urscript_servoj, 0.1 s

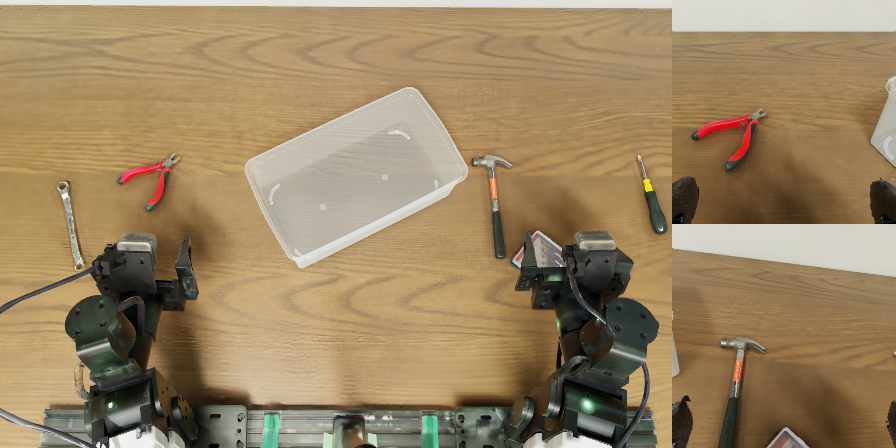R joints -18 21 5 -2 -15 -14, 254 -291 161, 95 -5 -30, -1 -99 15, 91. L joints 17 23 2 2 18 7, 252 277 138, 95 -2 -33, -3 -100 -2, 82. Camera 30 25 903, 31 0 -95, 1 -100 0
servoj([-0.3139, 0.3656, 0.0938, -0.0311, -0.2609, -0.2399]) # right
rq_move(8) # right
servoj([0.2938, 0.3976, 0.0375, 0.0266, 0.3192, 0.1266]) # left
rq_move(30) # left

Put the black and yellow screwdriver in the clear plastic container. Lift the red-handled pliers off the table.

servoj([-0.4975, 0.6389, 0.2480, -0.0333, -0.4738, -0.3653]) # right
rq_move(19) # right
servoj([0.4553, 0.6924, 0.1742, 0.0655, 0.5682, 0.3099]) # left
rq_move(44) # left
